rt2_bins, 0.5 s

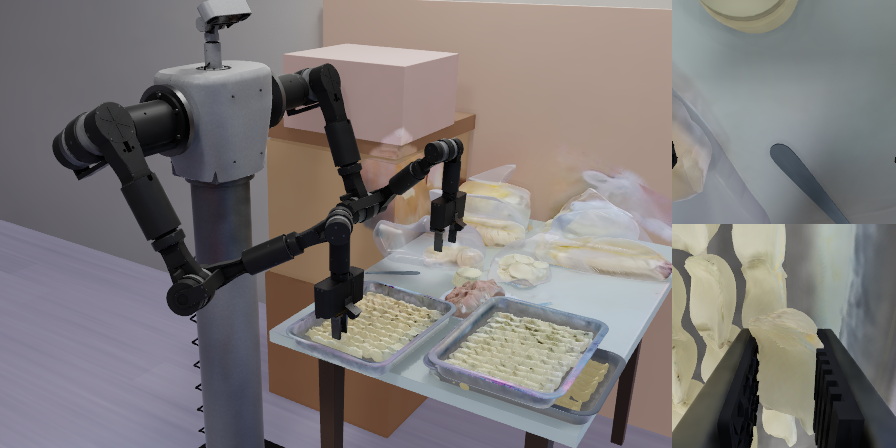R 464 -120 71, 0 0 -100, -6 -100 0, 17. L 473 420 122, -3 -1 -100, -3 -100 1, 80. Camera 1325 -1425 912, -52 78 -34, 83 56 0

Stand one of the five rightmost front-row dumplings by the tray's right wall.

0 128 121 121 128 128 128 203 128 128 128 128 128 128 0
